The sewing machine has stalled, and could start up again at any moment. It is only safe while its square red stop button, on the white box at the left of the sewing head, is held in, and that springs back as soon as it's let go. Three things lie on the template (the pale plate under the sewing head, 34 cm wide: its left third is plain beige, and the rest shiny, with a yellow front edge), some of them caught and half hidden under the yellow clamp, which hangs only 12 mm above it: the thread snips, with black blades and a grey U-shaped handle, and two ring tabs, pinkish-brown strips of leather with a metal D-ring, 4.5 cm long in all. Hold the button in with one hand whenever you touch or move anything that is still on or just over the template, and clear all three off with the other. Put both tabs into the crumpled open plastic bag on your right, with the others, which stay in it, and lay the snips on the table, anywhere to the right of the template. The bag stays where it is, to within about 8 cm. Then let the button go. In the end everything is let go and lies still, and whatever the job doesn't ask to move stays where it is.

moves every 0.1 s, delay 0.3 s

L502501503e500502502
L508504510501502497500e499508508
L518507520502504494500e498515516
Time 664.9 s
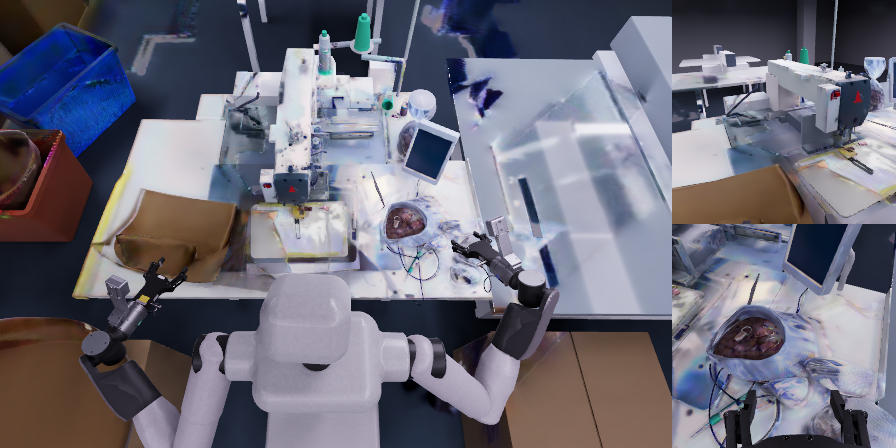C563 R602756367469557576593503536070e598762255 L389754346537524590592501461071e416757226

L528510531503507492500e497522525
L539509539504509491500e496526533
L549506546505511491500e496527540
L559502549505513492500e496527546
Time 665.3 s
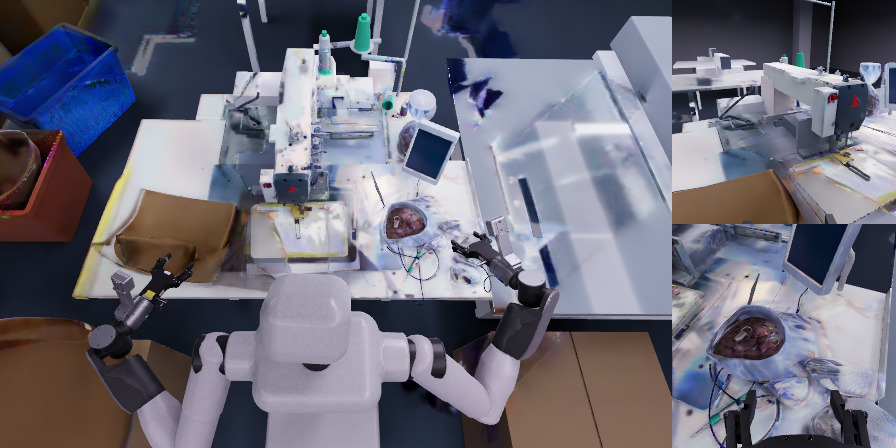C563 R602756367469557576593503536070e598762255 L393756352542521589591497458071e415761231

L567497550505515494500e495525552
L572491547505517496500e495521555
L575487542504517498500e495516556
L574485536504516501500e496511554
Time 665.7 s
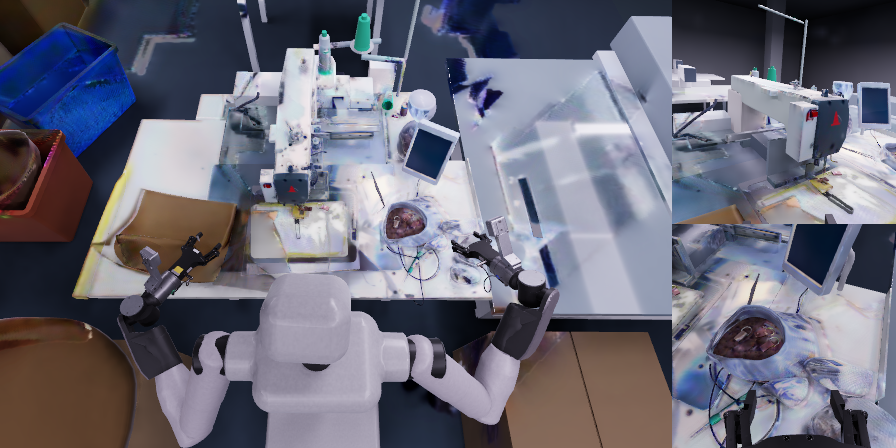C563 R602756367469557576593503536070e598762255 L413759371557511582582490444071e413771246

L569485529505515503500e497507550
L561486522504513504500e497503545
L551488516503511504500e498500538
L538490510503508504500e498499528
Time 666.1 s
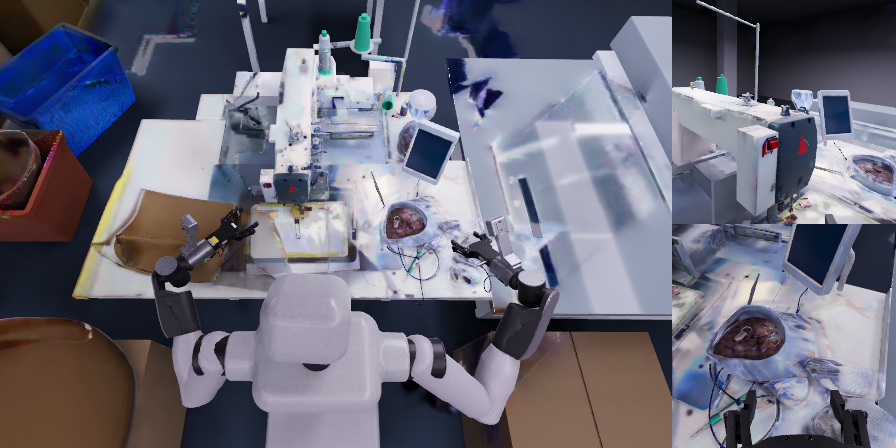C563 R602756367469557576593503536070e598762255 L441755388574506567568493427071e411777267

L522495506502505503500e499498517
L509498502e499499507
hold
hold
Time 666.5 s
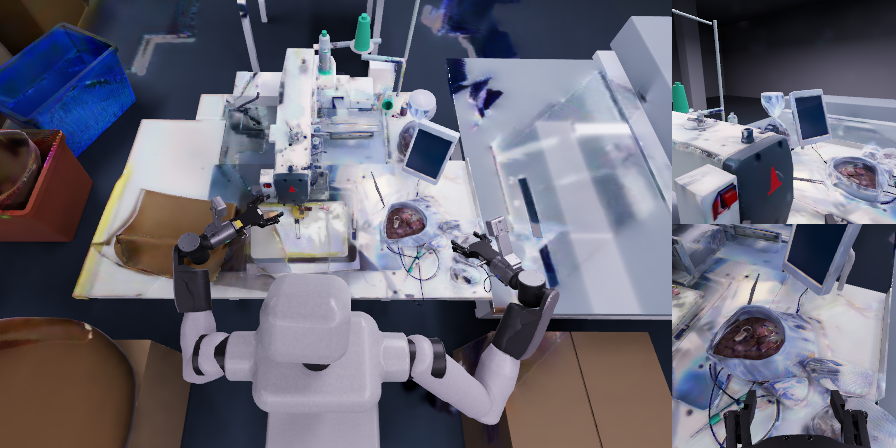C563 R602756367469557576593503536070e598762255 L459751394582508557557500418071e409778280

hold
hold
L498498504500500500488
L496495508500500500488
L495493509500500500480
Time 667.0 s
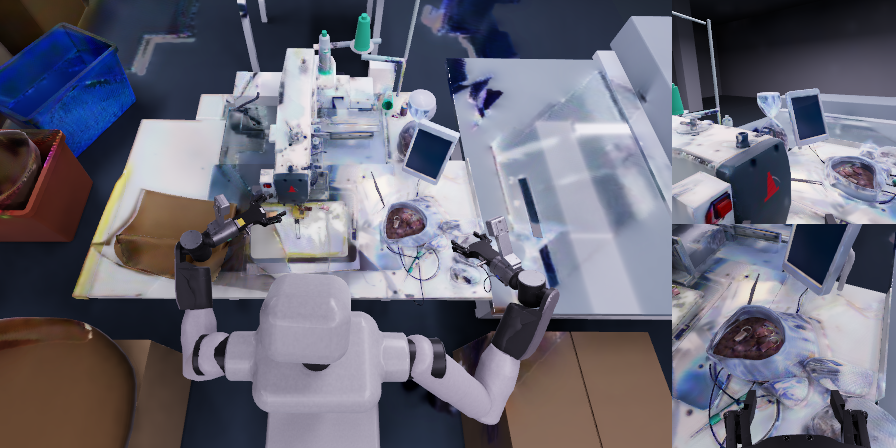C563 R602756367469557576593503536070e598762255 L461751394582509556556500417071e409777282

L495492509500500500485
L496492509500500500479
L496492509500500500486e491494509
L496493509500500500480e490493509
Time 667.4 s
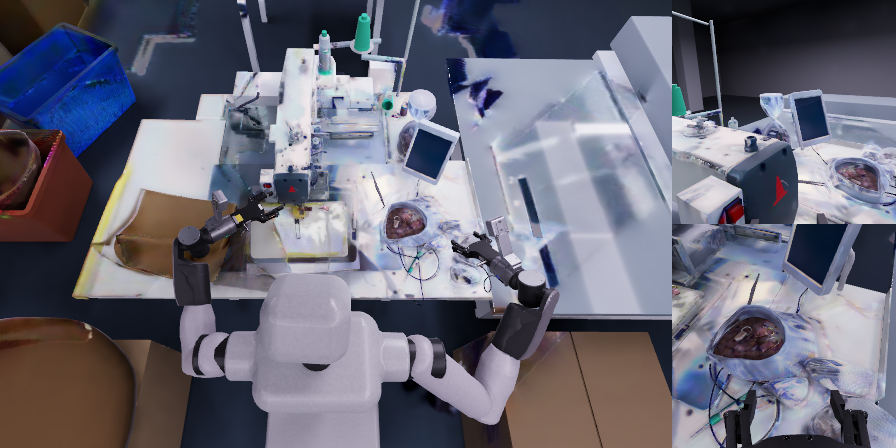C563 R602756367469557576593503536070e598762255 L459749397582509556556500417052e408777285

L495494509500500500486
L496496507500500500490
L497498505
L497500504
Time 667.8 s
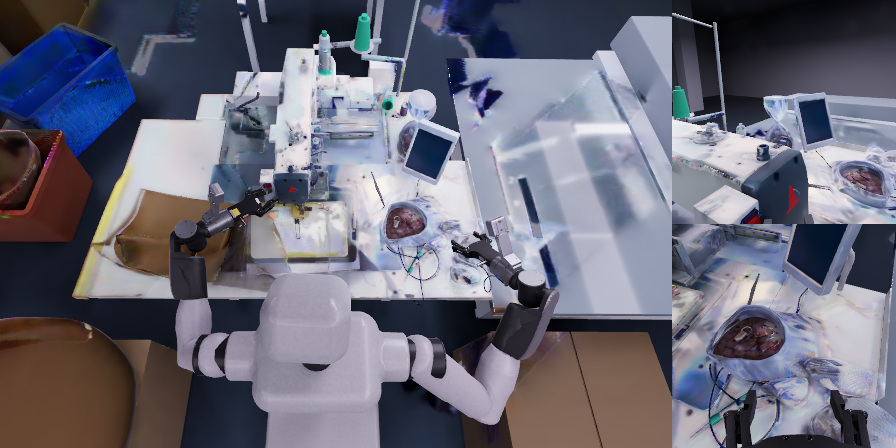C563 R602756367469557576593503536070e598762255 L457746401582509556556500417027e405775289

L498500503
L497500504
L497500505e493495502
L496500506e492495502
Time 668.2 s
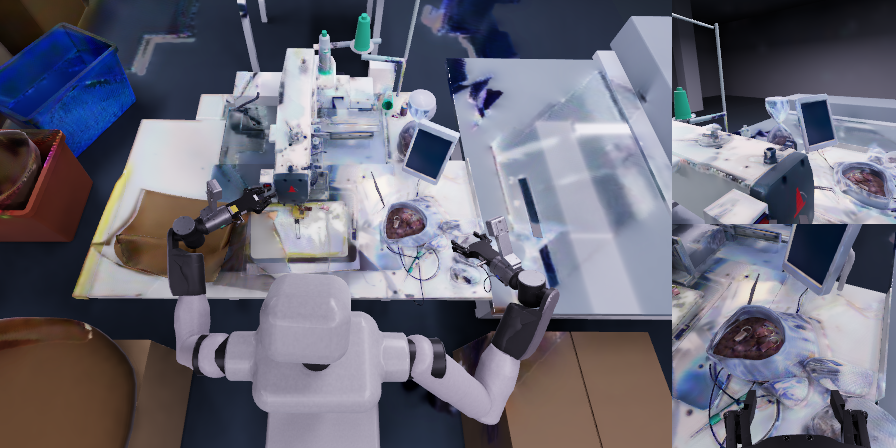C563 R602756367469557576593503536070e598762255 L456745402582509556556500417021e404774291

L496500505
L496500505
L497500504
L497500504
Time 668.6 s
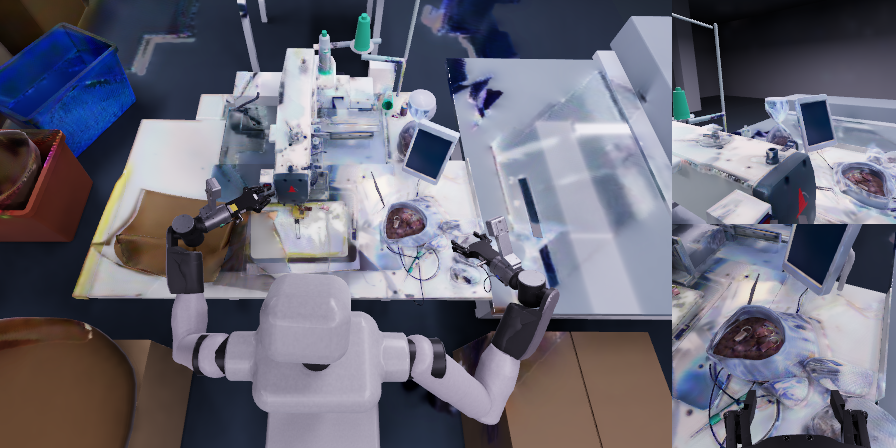C563 R602756367469557576593503536070e598762255 L456745403583509555555500417019e403772292

L497500504
L497500504
L497500504
L497500504
L497500504
L497500504
L497500504
L497500504
L497500504
L497500504
R500500500500500500469 L497500503
R500500500500500500469 L498500502
R500500500500500500479 L499500501
R500500500500500500495e506489489 L499500500
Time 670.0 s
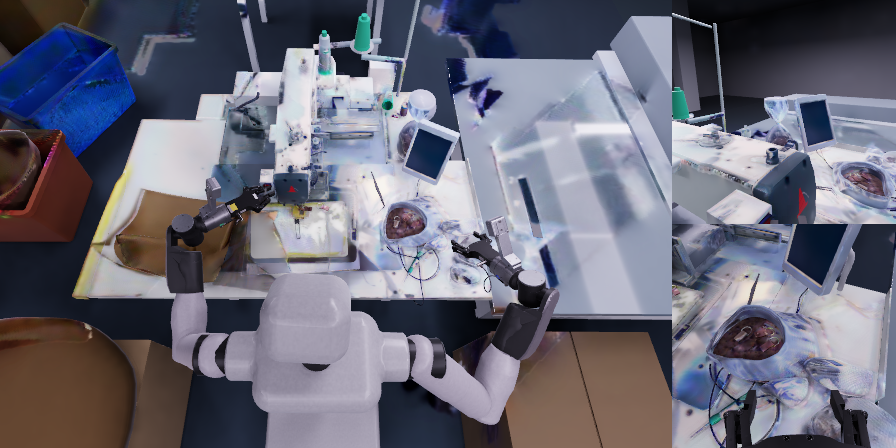C563 R602756367469557576593503536065e598761255 L456745403583509555555500416018e402772292

Re506489489
R502503498
hold
hold
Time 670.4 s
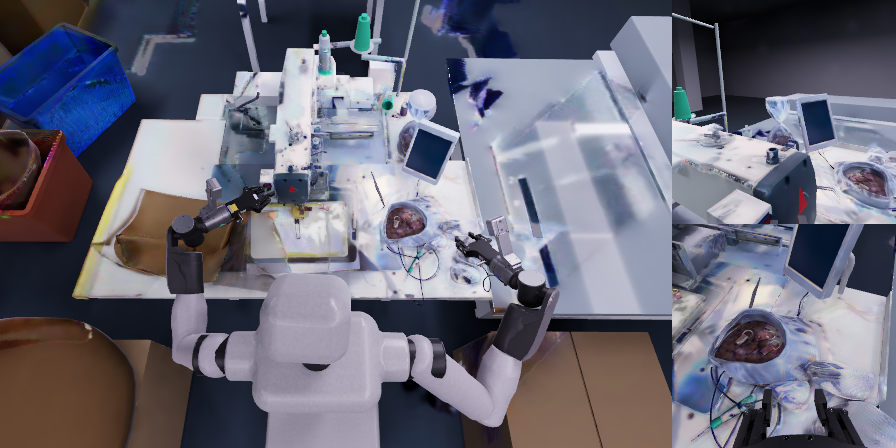C563 R601756368468557576593503537040e598760254 L456745403583509556556500417019e402772291

hold
hold
hold
hold
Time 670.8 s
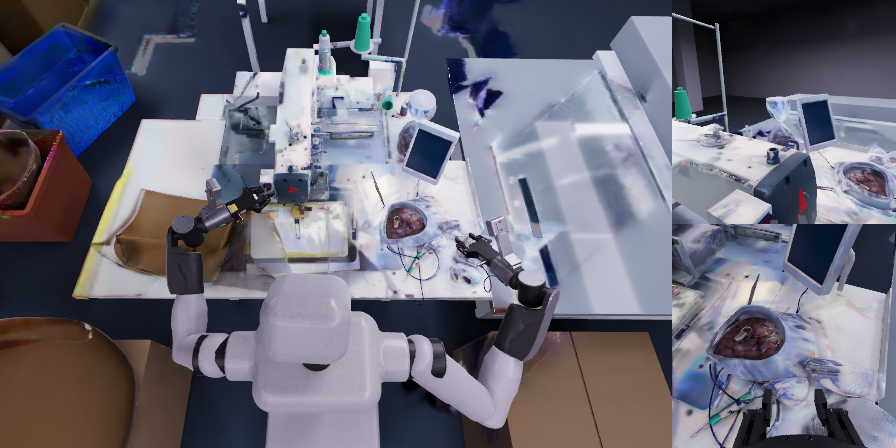C563 R602756367469557576593503536040e599759253 L456745403582509556556500417019e402773291

hold
hold
R499501501e500501501
R497504504500499502500e499503503
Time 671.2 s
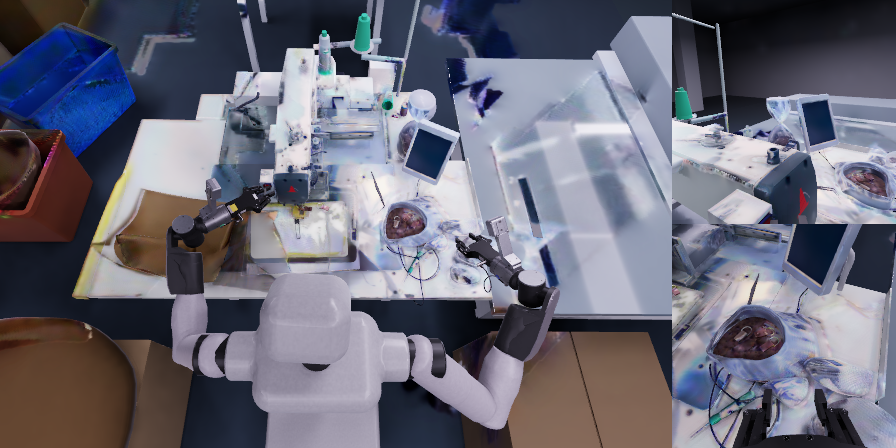C563 R602756367469557576593503536040e599759253 L456745403582509556556500417019e403773291

R494509509500498504500e498506507
R490514515501498505500e496510511
R486518519501497506500e494512515
R480521524500496508500e494514520
R474523529500494508500e493515525
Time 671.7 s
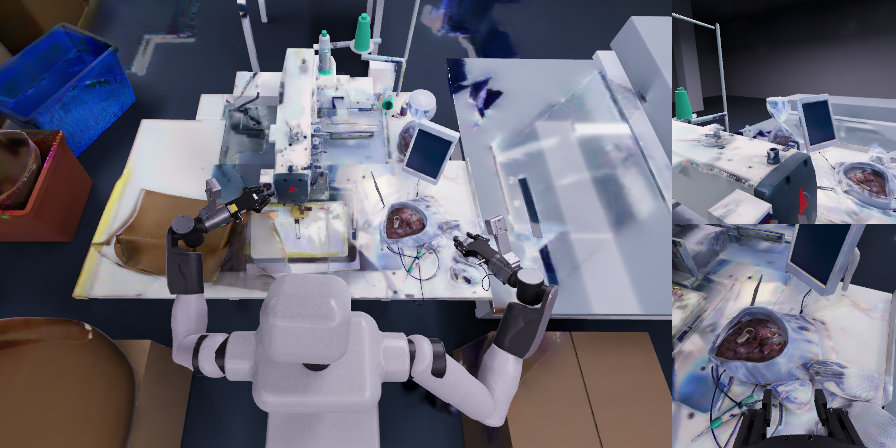C563 R600758370466556575592505538040e599760255 L456745403582509556556500417019e403773291

R467524533501493508500e492515528
R459525536501492509500e491515531
R451524538500490508500e490514535
R444522539500488507500e490512539
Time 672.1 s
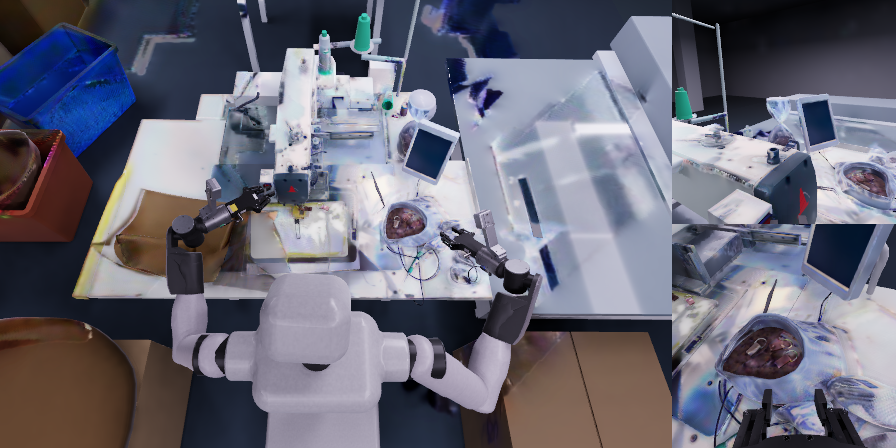C563 R592768379456553573589514544040e596765263 L456745403582509556556500417019e403773291

R438519540501487505500e490509541
R433518539501487503500e489506543
R428515537501485502500e488503544
R426513533501484500500e488500546
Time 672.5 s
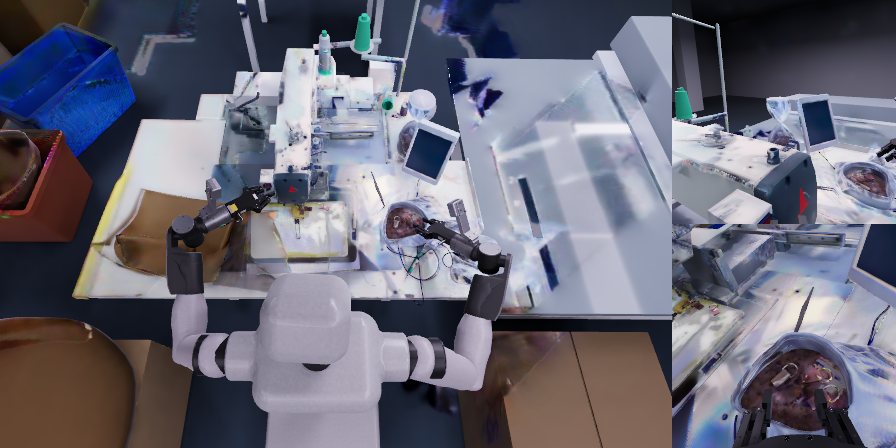C563 R572778393441548565580523556040e592770276 L456745403582509556556500417019e403773291

R426510530501485498500e488496545
R428508526502485496500e488493544
R432507521503485494500e489490542
R438507517503485492500e489488540
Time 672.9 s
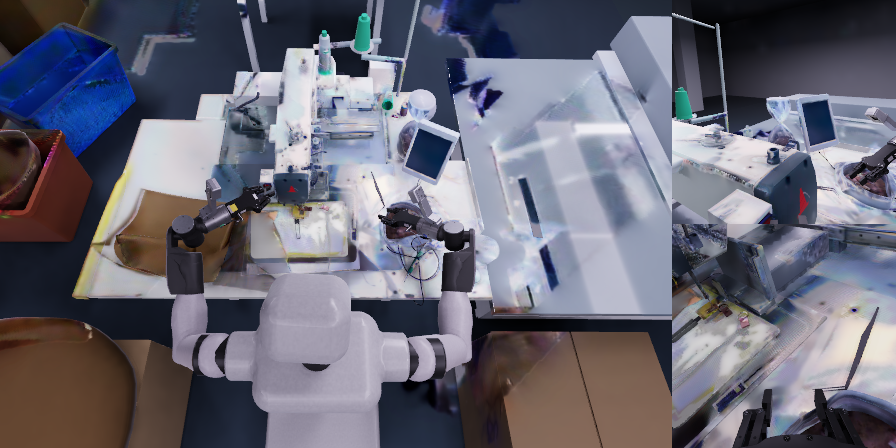C563 R543786406428547552567524571040e587771293 L456745403582509556556500417019e403773291

R445507514503486491500e489486538
R453506512504488490500e490485534
R461506510504489490500e491484530
R468506508503490491500e492484526
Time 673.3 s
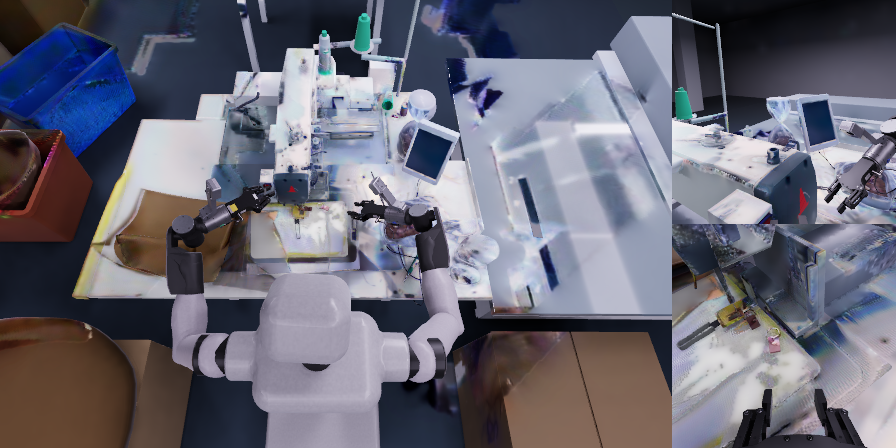C563 R517790412424552538553516584040e582767308 L456745403582509556556500417019e403773291

R475505507503492491500e493486522
R482503506503494492500e494488517
R487501505503496495500e496491512
R493501503502497497500e498494507
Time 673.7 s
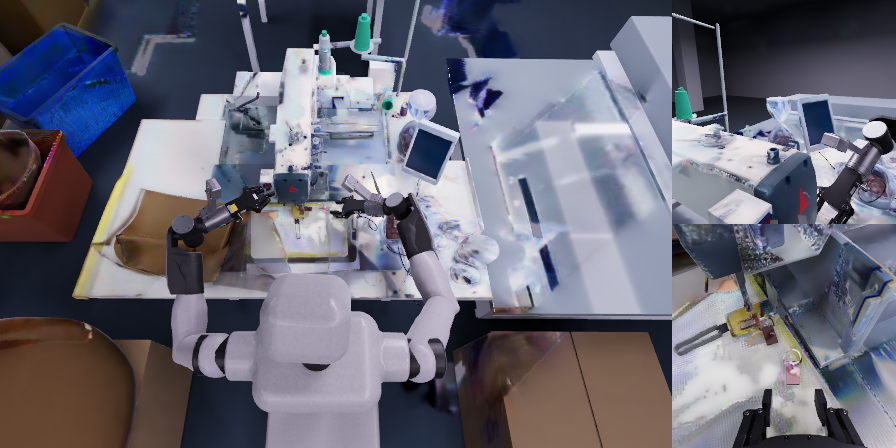C563 R502794415427561529540505591040e578761320 L456745403582509556556500417019e403773291

R496500501e498497504
R497499500
R498499500
hold
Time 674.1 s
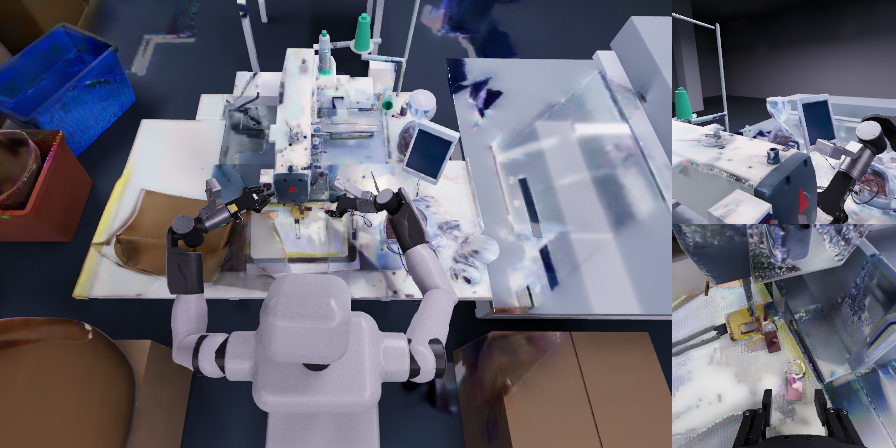C563 R499795417428564528537500593040e577758324 L456745403582509556556500417019e403773291

R498499500
hold
hold
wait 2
R498505502500501500494
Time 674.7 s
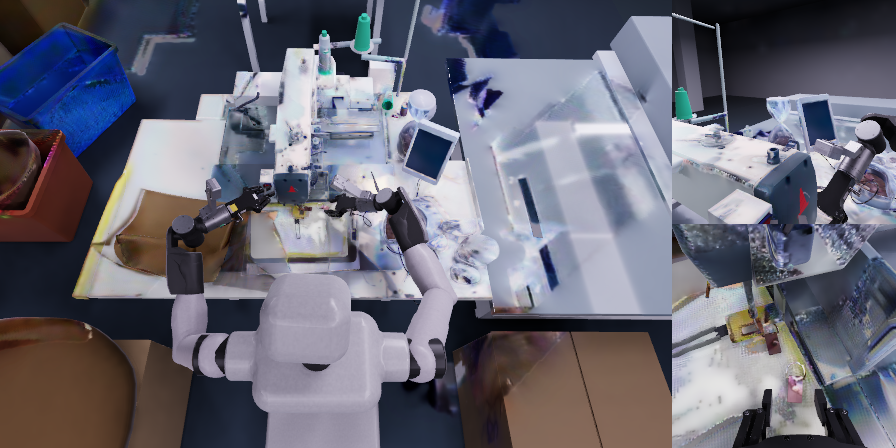C563 R499795417428564528537500593040e576758324 L456745403582509556556500417019e403773291

R496510503500502500494
R495513503500501500494
R494514502
R496509501
R497506501
R497506502
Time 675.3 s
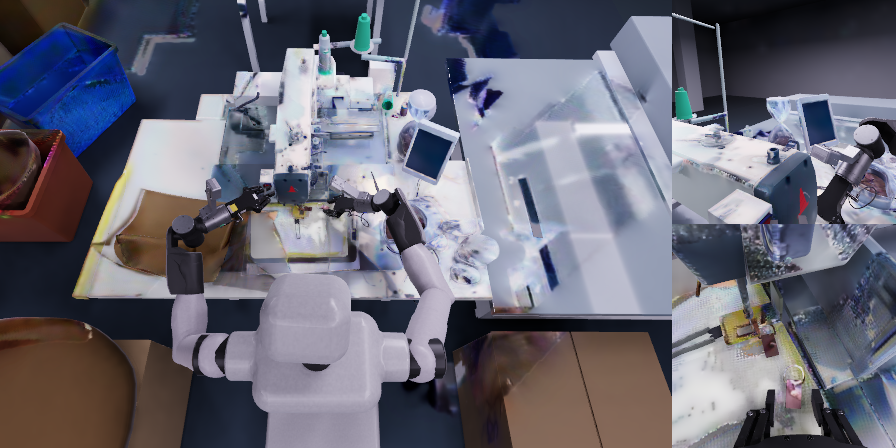C563 R497798418429564529538499593033e575759324 L456745403582509556556500417019e403773291

R498505501499501500474
R500503500499501500474
R501502499500501500485
R500502499500500500493
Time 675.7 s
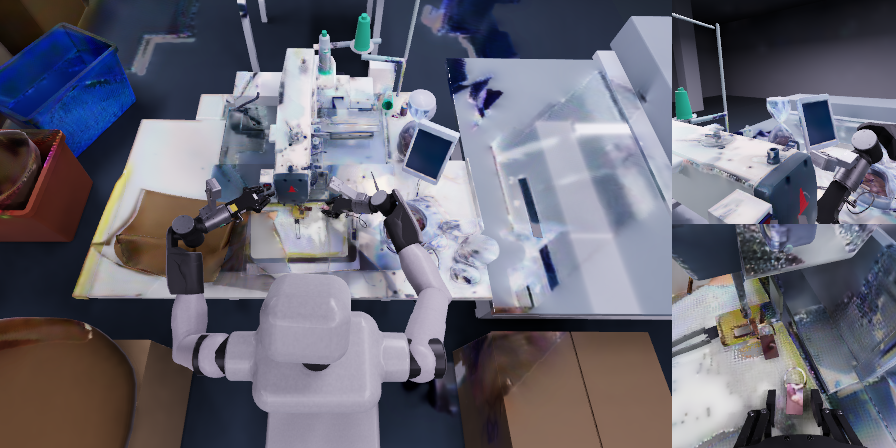C563 R495800419429564529538500593027e573759325 L456745403582509556556500417019e403773291

R501502499499500500493
R502502500499500500493
R503497499
R504493499
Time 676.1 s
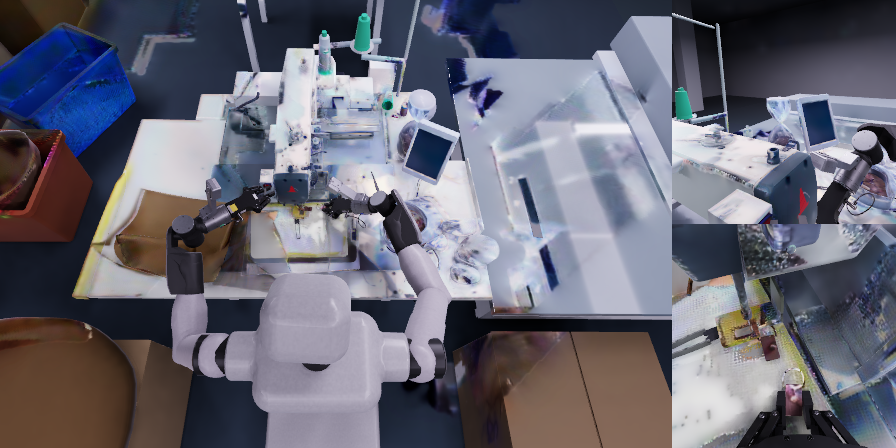C563 R495800418429564529538500593015e573760325 L456745403582509556556500417019e403773291

R505490498
R505487499
R505486499
R504486499
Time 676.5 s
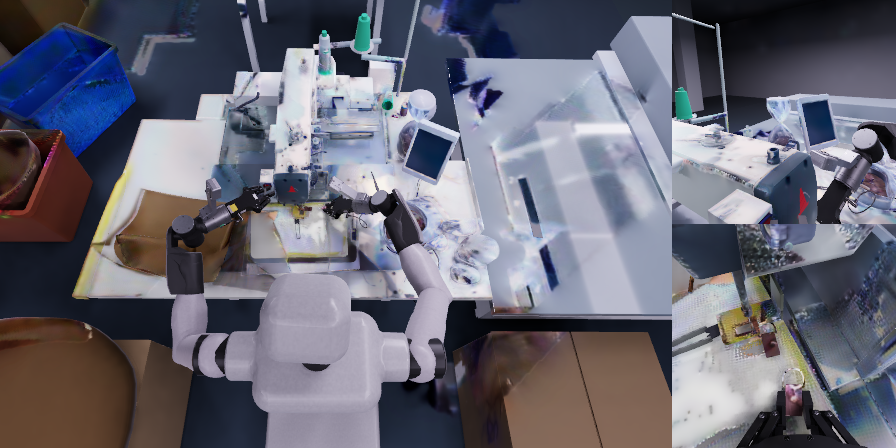C563 R496799418429565529538501593015e574759325 L456745403582509556556500417019e403773291

R504486499
R505486499
R503490500
R501495501
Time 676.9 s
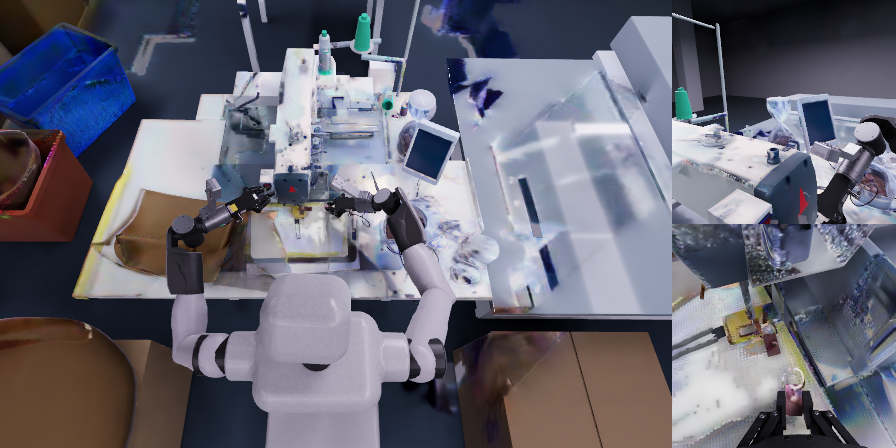C563 R498795417429565529538501592015e576758324 L456745403582509556556500417019e403773291

R500497501
R500497501
R500497501
R500498500
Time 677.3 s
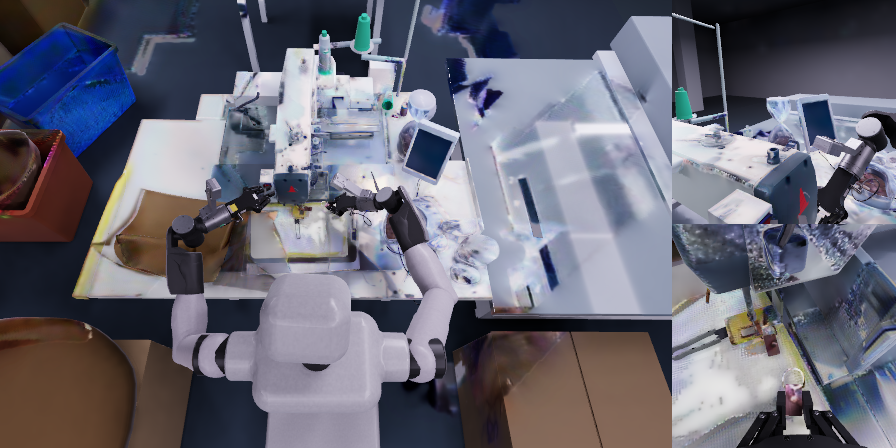C563 R499793417429564529538500592015e577758324 L456745403582509556556500417019e403773291

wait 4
R508500500e505499498
R530500497500500499490e517494494
R560499494499500497490e533487488
R585497489498500496490e544479481
R600491483498500496490e549472475
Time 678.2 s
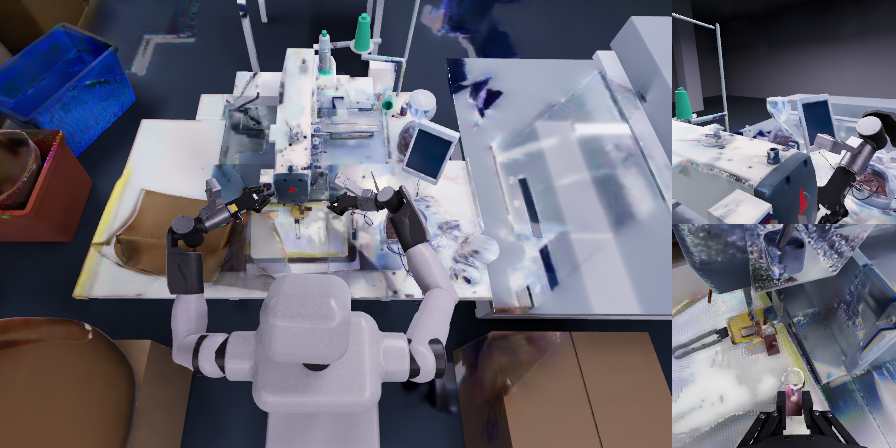C563 R501792417429564528537501593015e580757323 L456745403582509556556500417019e403773291

R607485476499500495490e549468470
R604480471499500494490e545466467
R591477470499501494490e536467468
R571479474499501495490e526472473
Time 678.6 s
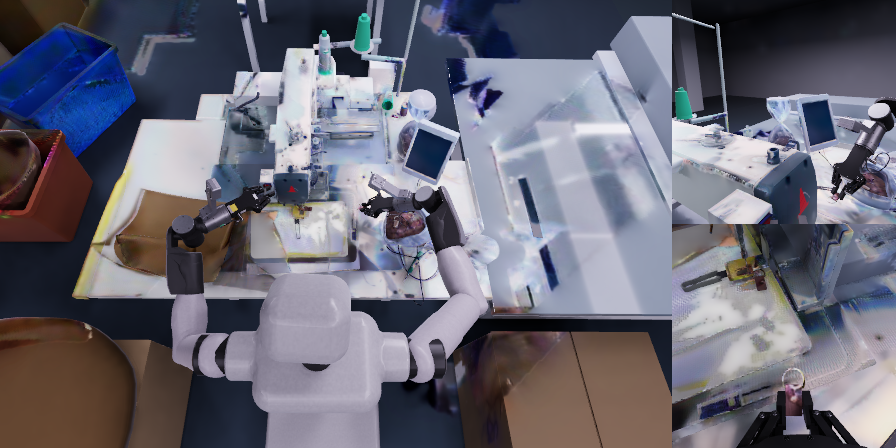C563 R534789411430567525535501594015e596749316 L456745403582509556556500417019e403773291

R543487482499501497490e515482483
R518496493e506493492
R504501497
R500502499
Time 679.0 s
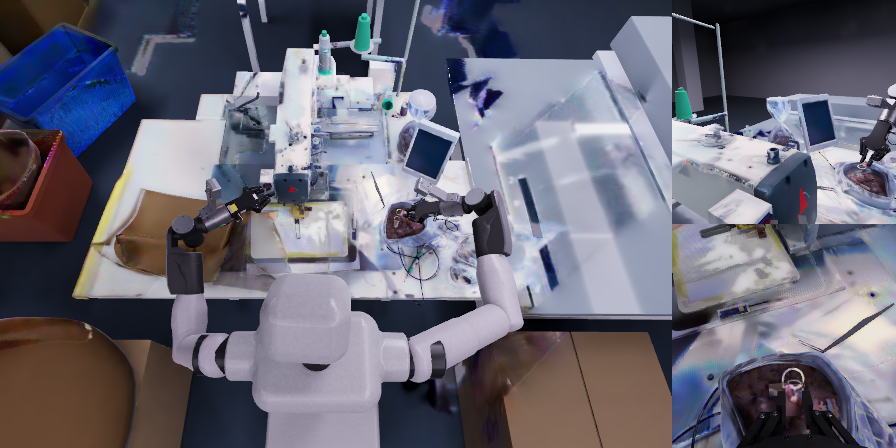C563 R567780401434571524535500594015e609737305 L456745403582509556556500417019e403773291

R500502499
R500502499
R500502499
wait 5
R500505500
R500510500
R499513500
R499513500e502495500
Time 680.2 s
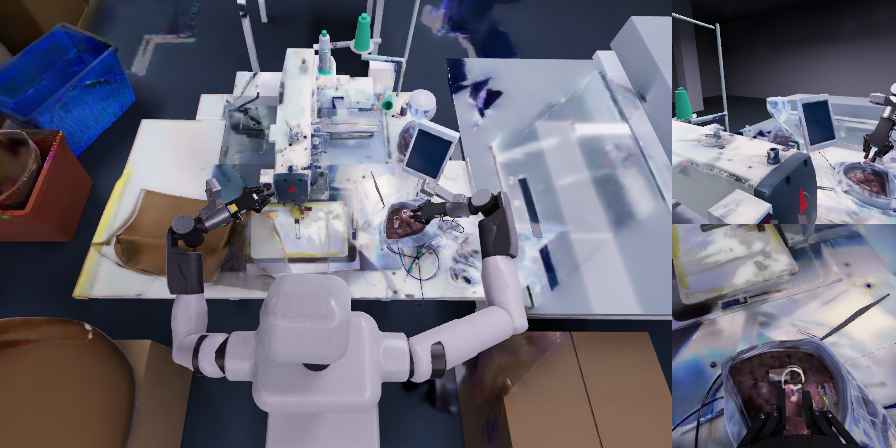C563 R569780400435572524535500594015e611736304 L456745403582509556556500417019e403773291

R499513500e502493501
R502512501
R501510502
R500511501
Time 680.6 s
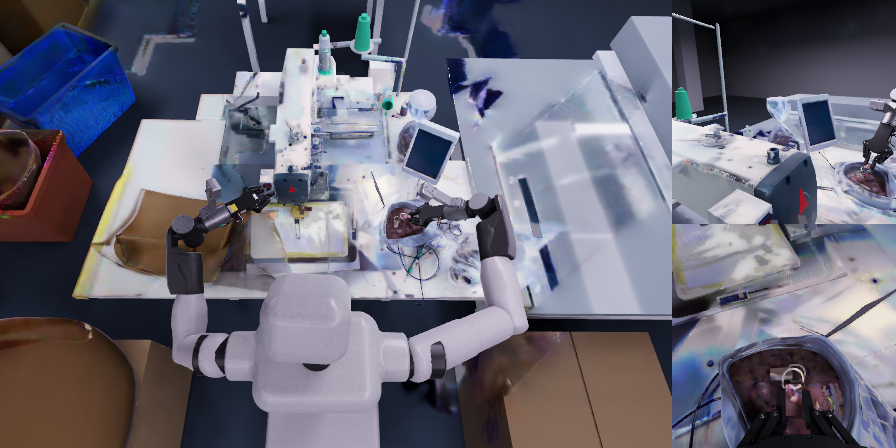C563 R569785400434572524535501594015e611736304 L456745403582509556556500417019e403773291

R499513500
R499513500e501496502
R499513500e501495502
R502512501
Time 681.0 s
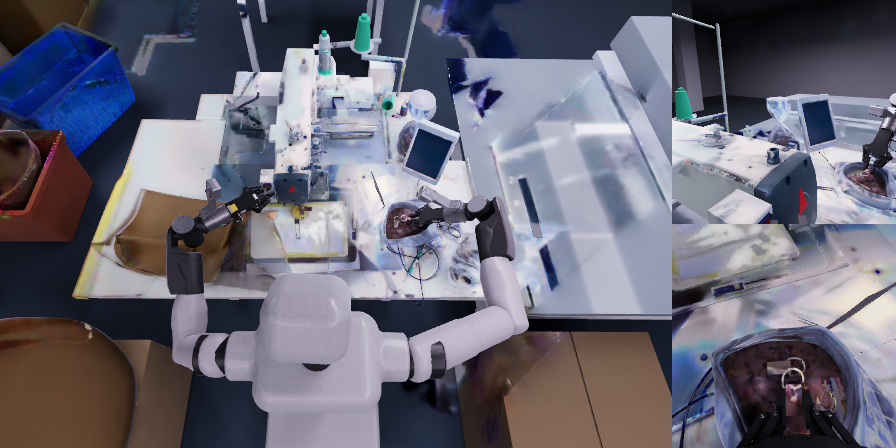C563 R570789400435572525535500594015e611736304 L456745403582509556556500417019e403773291

R501505502501500500518
R499501501501500500518
R499499500500500500514
hold
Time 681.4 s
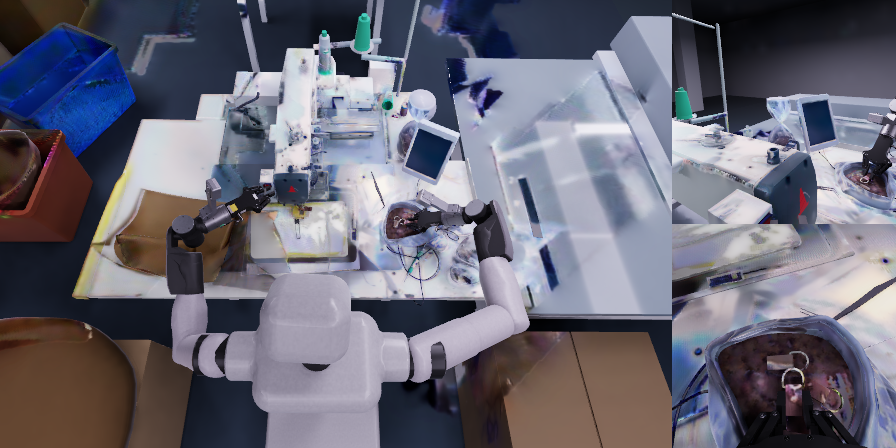C563 R570794400435572524535500594016e611735304 L456745403582509556556500417019e403773291

R500494501e503491501
R500489502e503489501
R502486502
R500486502
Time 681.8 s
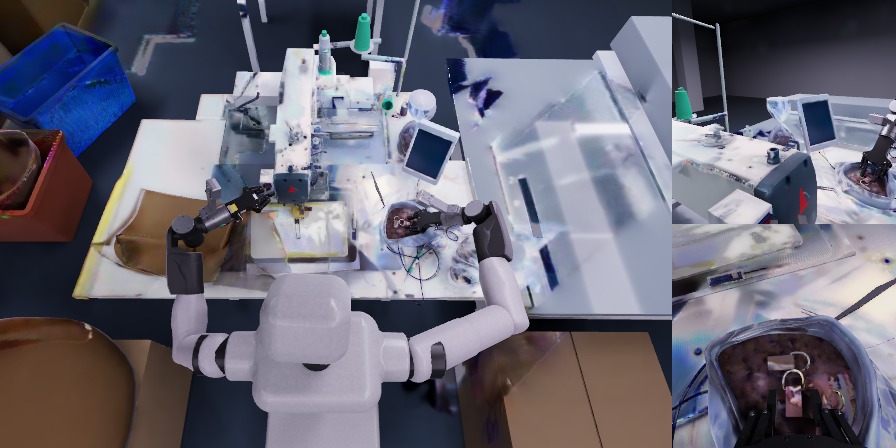C563 R569795400435572524535501594031e611735304 L456745403582509556556500417019e403773291

R500487501
R499485502
R500485502
R500484502
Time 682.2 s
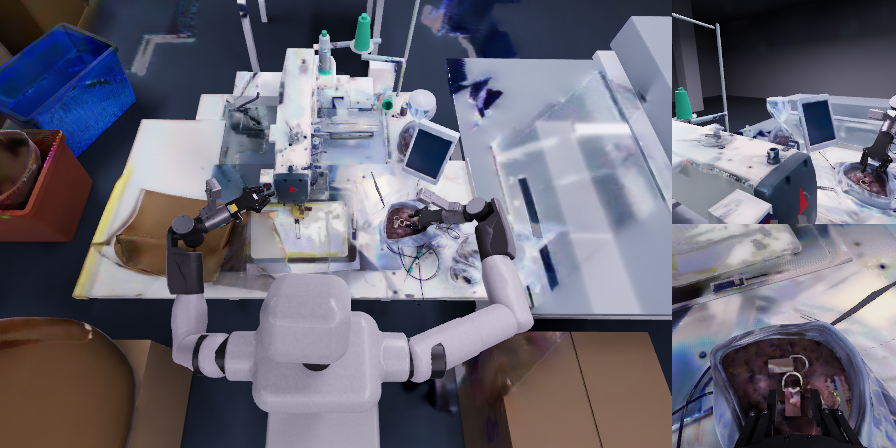C563 R569791400435572524535501594031e612732304 L456745403582509556556500417019e403773291

R500485502e503488500
R500484502e503487500
R501491502
R500495502
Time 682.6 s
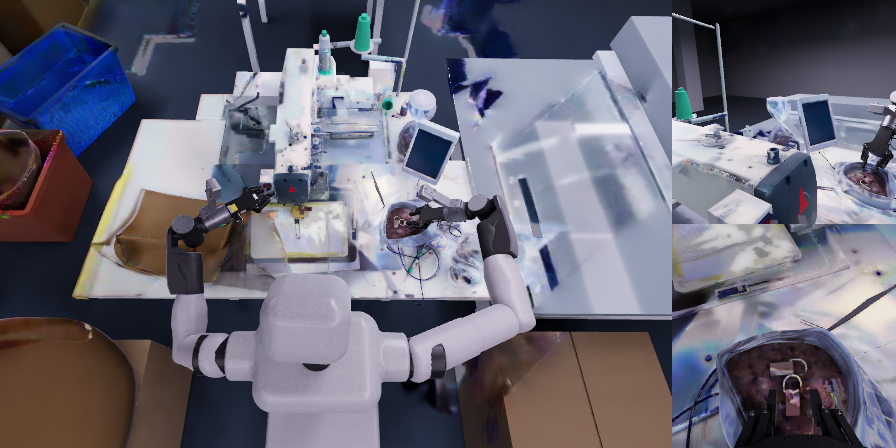C563 R569786400435572524535501594031e613730304 L456745403582509556556500417019e403773291

hold
R499498501
R499498501
hold
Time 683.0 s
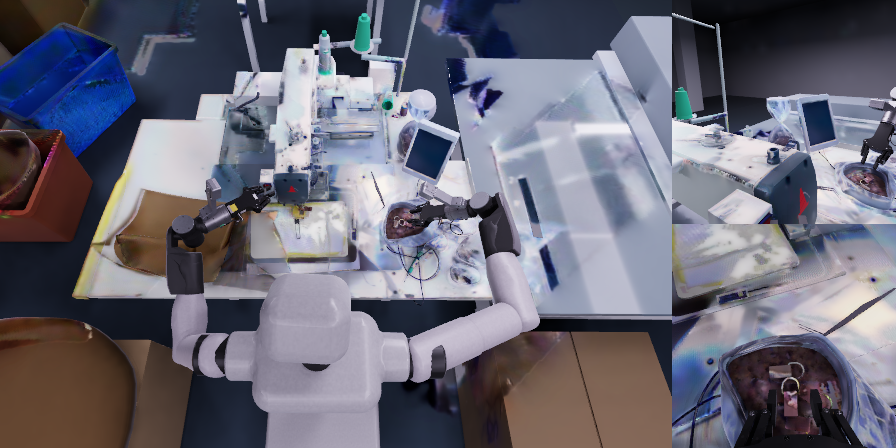C563 R569783400435572524535500594031e613728304 L456745403582509556556500417019e403773291

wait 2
R492501504501499501500e498502504
R470505515502498503500e491509515
R440511527503495507500e481518530
R412513533504493510500e470524541
R393514532504493512500e461527544
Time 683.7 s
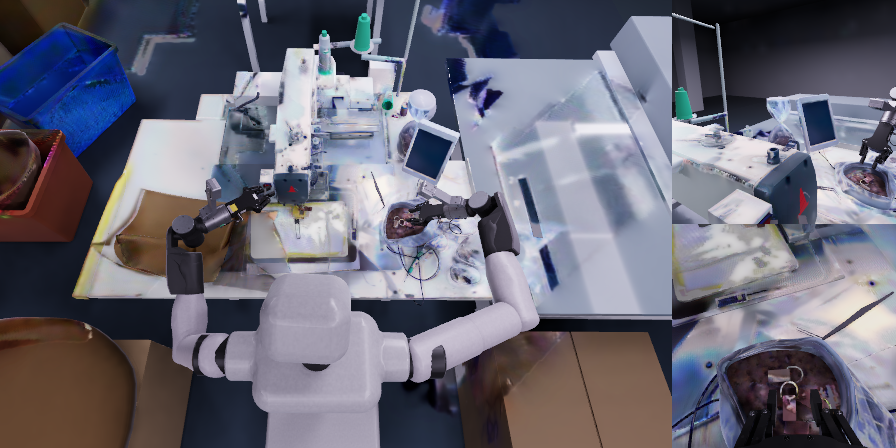C563 R567783402434571525535499594031e612729306 L456745403582509556556500417019e403773291

R380510526503492513500e453528544
R380507517502492512500e449525539
R389502509502494511500e451521532
R411500502501495509500e459515522
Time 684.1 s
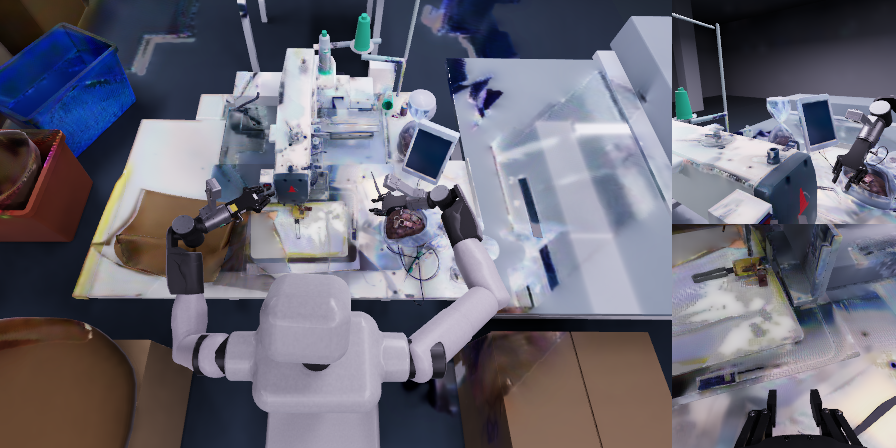C563 R531787414423559523528498596031e599737320 L456745403582509556556500417019e403773291

R444500497500496505500e473509513
R477501498e489504505
R496502500
R501502501
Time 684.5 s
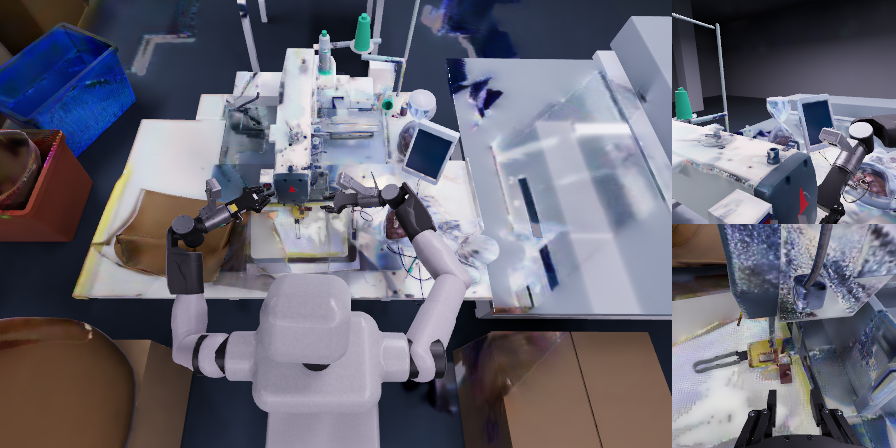C563 R492787416414548518520500598031e582744331 L456745403582509556556500417019e403773291

hold
hold
hold
hold
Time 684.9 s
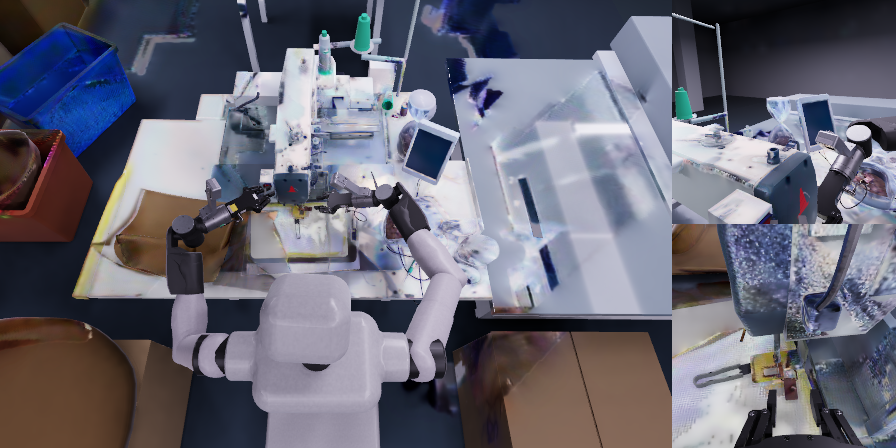C563 R488787416413547518520500598031e579745332 L456745403582509556556500417019e403773291

R497505500500499500500
R494510501500498500500
R492512502500497500500
R492511502500497500500
R492510503500497500500
R492511503
R492511503500498500500
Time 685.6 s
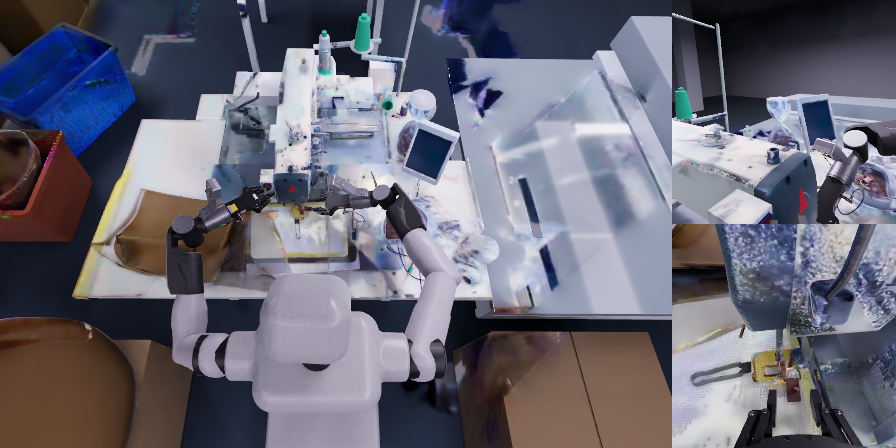C563 R486791416413547515517500599031e575746334 L456745403582509556556500417019e403773291

R493510502500497500500
R493510503
R493510503
R493509502
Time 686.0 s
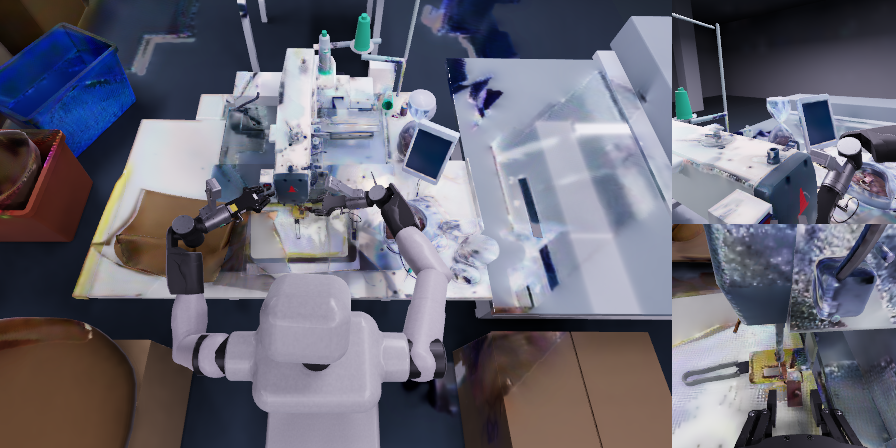C563 R483796417412547511513500599031e569746336 L456745403582509556556500417019e403773291

R495508501
R497504500500499500475
R500502499500499500475
R500502499500500500485
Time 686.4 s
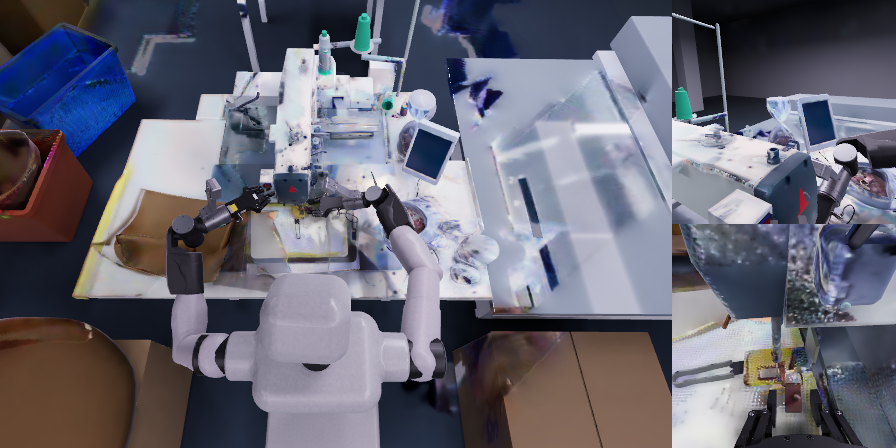C563 R480799418412547511512500599031e564746338 L456745403582509556556500417019e403773291

R501502500500500500493
R501502500500500500493
R501501500500500499493
R506500499
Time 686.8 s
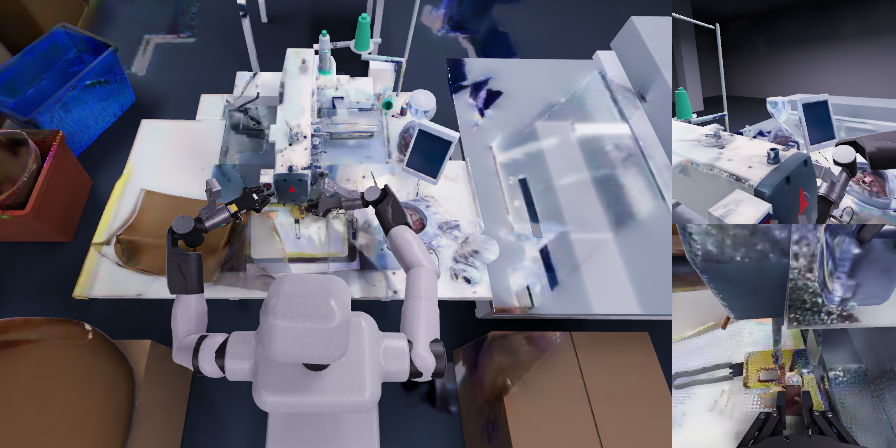C563 R480800418412546510511500599015e563746338 L456745403582509556556500417019e403773291

R510500498
R508500499
R506499499
R507499499
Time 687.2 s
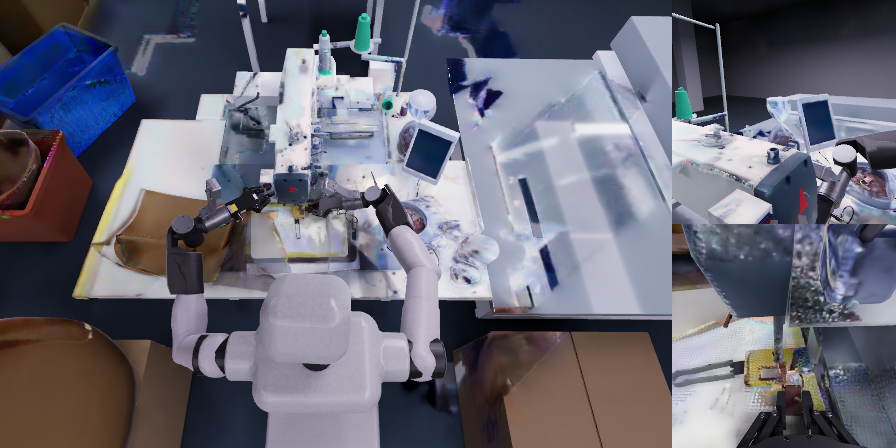C563 R481800417412547510511500599015e563746338 L456745403582509556556500417019e403773291

R508498499
R508496499
R509494499
R507490499
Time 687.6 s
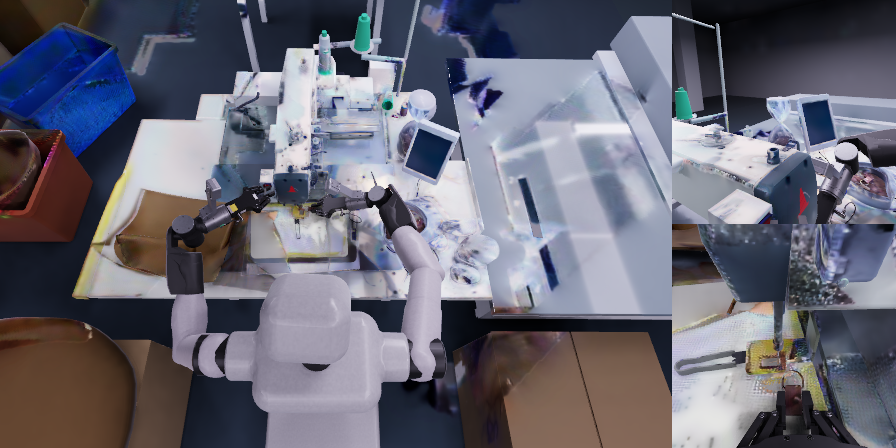C563 R484800417413547510511500599015e566746337 L456745403582509556556500417019e403773291

R506488500
R505486500
R505485501
R503489502
